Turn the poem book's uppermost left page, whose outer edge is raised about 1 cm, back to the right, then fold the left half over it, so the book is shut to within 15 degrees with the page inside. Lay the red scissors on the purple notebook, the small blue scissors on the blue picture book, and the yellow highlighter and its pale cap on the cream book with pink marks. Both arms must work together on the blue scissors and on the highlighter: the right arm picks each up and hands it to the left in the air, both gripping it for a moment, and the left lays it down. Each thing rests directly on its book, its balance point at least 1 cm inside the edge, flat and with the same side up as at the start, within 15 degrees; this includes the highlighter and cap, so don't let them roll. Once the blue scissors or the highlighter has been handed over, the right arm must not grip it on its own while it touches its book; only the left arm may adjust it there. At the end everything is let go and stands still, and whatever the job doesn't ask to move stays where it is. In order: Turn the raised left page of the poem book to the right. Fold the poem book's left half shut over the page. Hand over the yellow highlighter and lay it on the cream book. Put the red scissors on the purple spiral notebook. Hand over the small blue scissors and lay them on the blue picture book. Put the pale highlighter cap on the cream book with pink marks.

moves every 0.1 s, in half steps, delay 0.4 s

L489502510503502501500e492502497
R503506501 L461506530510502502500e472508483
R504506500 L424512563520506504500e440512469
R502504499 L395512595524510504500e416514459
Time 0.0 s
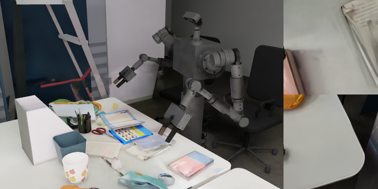C520 R450678799426563477468497595078e590653845 L526678584448583479466503594078e634670618

L379510621530512501500e387512450
L374504639531514496500e366504447
L378496643529512491500e350492448
L390486640525510488500e343478452
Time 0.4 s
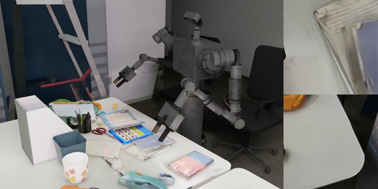C520 R450678799426563477468497595078e590653845 L515681595447584490469492595078e626671614

L404480627521506483500e346462457
L417474609515502481500e349450464
L431468587511498481500e362442471
L443466565506494481500e381438480
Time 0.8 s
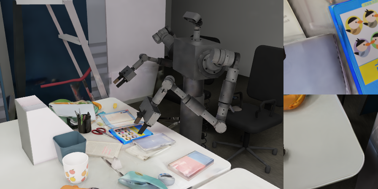C520 R450678799426563477468497595078e590653845 L491682626452587515476471593078e599671605

L454466547504492485500e402440485
L466472530501494488500e429452490
L479482512499496494500e459470493
L488490499e485488496
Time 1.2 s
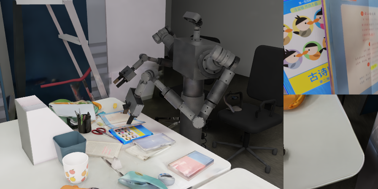C520 R450678799426563477468497595078e590653845 L476679649466591525471464589078e570662598

L495496494
L497496495
L497498493
L497498493
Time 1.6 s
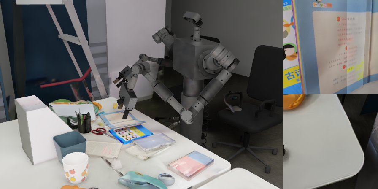C520 R450678799426563477468497595078e590653845 L470674655472593525466466588078e556653597

L497496495
L498498496
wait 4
R501498488499500498500 L498508501
R502498477497498495500 L496518500500498500500
R500496473497498495500 L496522500
R499496474497498495500 L496522502500498500500
R499496471497498495500 L496520502
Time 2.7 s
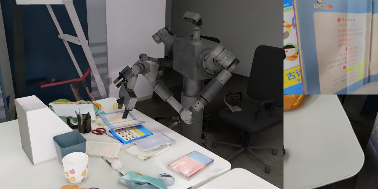C520 R450678798426563477468497595078e589653845 L470674655472593525466466588078e556653596

R499496471497498495500 L496520502500498500500
R500498473497498495500 L496520502
R500498473497498495500 L496522502502498499500
R499496471497498495500 L497520499
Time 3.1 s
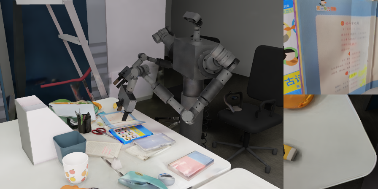C520 R450678793429566475466500594078e585657842 L469678655472593524464466587078e558654597

R499496471497498493500 L498520501499498498500
R499496471497498493500 L496518502
R498496472497498495500 L497516504
R499496474497498495500 L499516503
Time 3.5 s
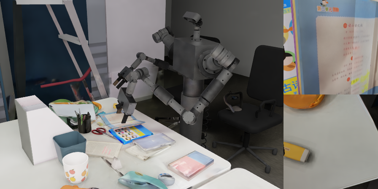C520 R450677788433569472465504594078e579661839 L468682655471593525463466586078e559655597

R500496473497498495500 L500518504
R499496471497498495500 L500516504
R499498471497498495500 L499514503
R500498473497498495500 L497512504
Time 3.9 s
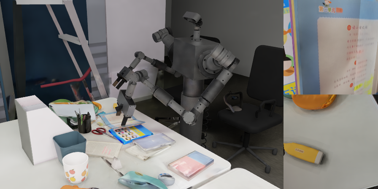C520 R450677782436571470464507593078e573665836 L467686655472593524462466586078e560656598

R500496473497498495500 L496510506
R499496471497498495500 L497506508
R499496471497498495500 L497506508
R499496471499498494500 L495506509
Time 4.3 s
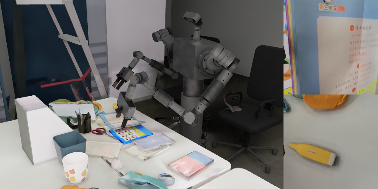C520 R451676776440573468463510592078e567668832 L467689656472593524462466586078e561657598

R500498473499498494500 L495504509
R499496471497498495500 L497500508
R500496473497498493500 L496496506
R500496473497498493500 L496492506
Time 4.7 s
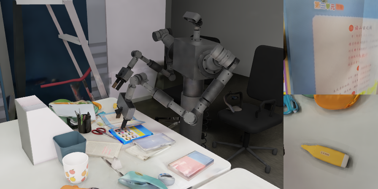C520 R451676771444575466463513592078e561671829 L467691658472593524462466586078e560657599

R499496471497498495500 L496488506
R499498471497498495500 L497484508
R500498473497498495500 L497480508
R502496472497498495500 L496480506
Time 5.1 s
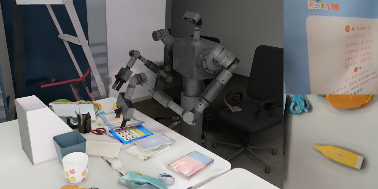C520 R451675765448578464462517591078e554673824 L466691659472593524462466586078e560657600

R501496470497498495500 L496480506
R499496471497498495500 L495480509
R500496473497498495500 L496480511503500501500
R500496473497498495500 L494482512
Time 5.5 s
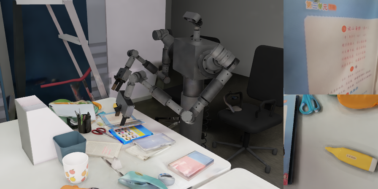C520 R451675759452579462462520590078e549674820 L465688660472593523462467586078e557656601

R499498471497498493500 L494484510503500501500
R499498471497498493500 L494482512
R500496473497498495500 L496482511504500503500
R500494473497498495500 L494482512
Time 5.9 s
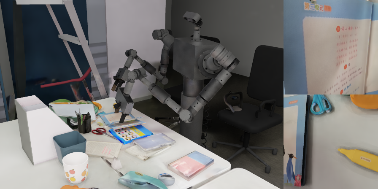C520 R451674754456580460461523589078e544674816 L464684662472593524462466586078e555654602

R501494475497498495500 L494484512
R501496484 L497490508
R500496487498498496500 L496490506503500501500
R499494485 L495490509
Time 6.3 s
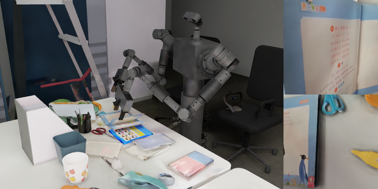C520 R451674748460581457461527588078e540674811 L463680664471592526462464585078e554653603

R499492485499500498500 L497490508
R500490482498498496500 L496488511503500501500
R501486479497498495500 L494486512
R500484478 L494484514504500503500
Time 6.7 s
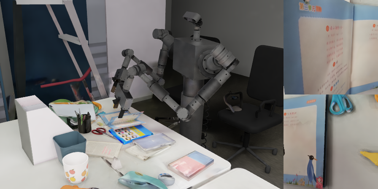C520 R451673745463582456461529587078e537674808 L463678666470591527462462585078e552653604

R500482478498498496500 L494484514
R500482478499498494500 L494486514503500501500
R500482478 L492484515
R500490487 L495492509
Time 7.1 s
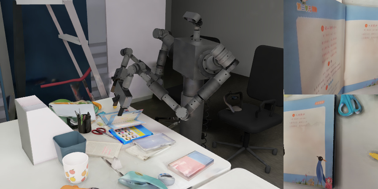C520 R451671741466582455461531587078e533673805 L462675668469591529463461584078e551652605

R500498496
hold
hold
hold
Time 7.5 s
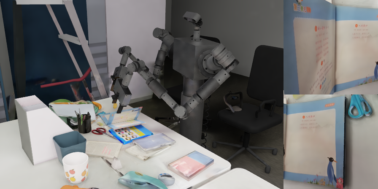C520 R452668737469583454461533586078e528672801 L460672671469590530463459583078e549651606

R506500490496500497460 L498494510503500501500
R512502483496500495460 L494488521505500502500
R515504480496500495460 L493486523
R515504480496500497460 L493486523503502501500
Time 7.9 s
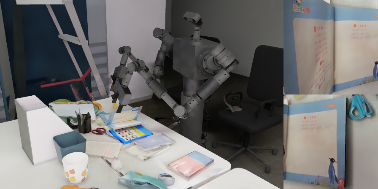C520 R451667736469583454461533586078e527672800 L460672672468590530463459583078e549651606

R515504480496500497471 L492484524504502503500
R515504480494500496493 L491484522
R516504479494500496500 L491486522505500502500
R515504480 L491486522
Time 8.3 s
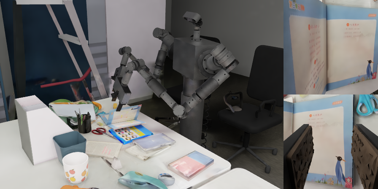C520 R454668733471583452462536585019e529672798 L459670675468589532463457582078e548651608

R515504480496500497500 L491488522503500501500
R515504480496500495500 L489486523504500503500
R515504480e503502510 L490488525
R515504480496500497500e500504513 L488490526504500503500
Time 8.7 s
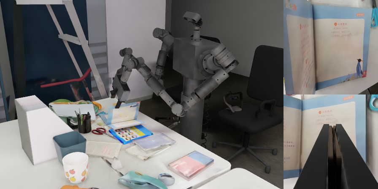C520 R457669729473581449463540584000e533672797 L457667680467588535465454581078e546649610

R515506480495500498500 L489490528505500502500
R514506482496500495500 L490492525
R514504482496500495500 L489494523503500501500
R515504480 L488494526504500503500
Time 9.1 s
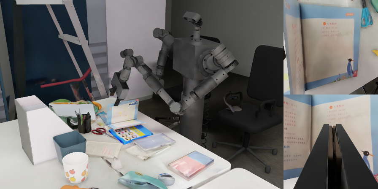C520 R461669723475581446464544582000e535672796 L455665685466586537465452580078e544648613

R515504477496500497500e499502512 L489496528505500502500
R515502480496500495500e494504516 L490496525
R514504482496498497500 L490498525504500503500
R513504480495500498500 L489498528
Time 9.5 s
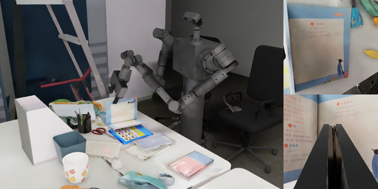C520 R463670720476580444466547581000e537672797 L453663690465585540465449579078e542647616

R515504480494500496500 L491502527504500500500
R515504481e500502509 L490500525505500502500
R511506486496500497500e494504516 L491502522
R507506492 L492502520503500501500
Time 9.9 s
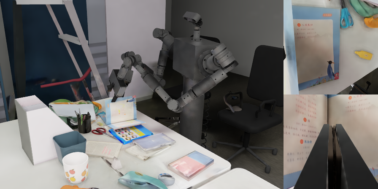C520 R466671716478578442467550580000e537673798 L451663695464583542466446577078e541647618

R501510506 L500504500503500501500
R494512516 L509508482503500501500
R491514522 L510510475503500501500
R491514522e498504528 L510510475
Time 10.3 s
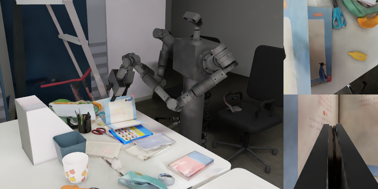C520 R469672712480577439467554578000e539673799 L449663700463582544466444576078e541647620

R491514522e498504528 L512510474503500501500
R492512520 L510508480
R494514519 L507510479
R492516520 L509508478503500501500
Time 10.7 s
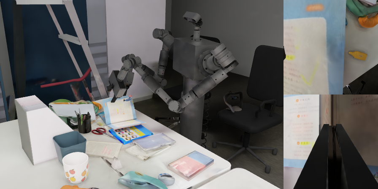C520 R468675715481577439468554578000e540673802 L450664698462581546467442575078e543649619

R493518521 L510510475
R492518520 L511510477503500501500
R492518520 L509508478
R494520519 L509508478
